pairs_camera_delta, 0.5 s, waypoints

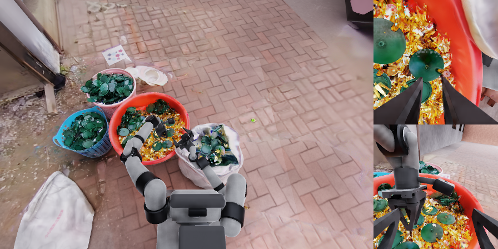R -53 55 1240, -62 -66 42, 78 -60 20, 89. L -147 78 1363, 37 61 70, 37 59 -72, 24. Camera 1755, 1 -47 -88

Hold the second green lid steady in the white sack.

R: position x=+0 y=+0 z=+0 grip=+1 | L: position x=-5 y=+33 z=+41 rotation rx=+3.4 ry=+1.0 rz=+2.2 grip=+1
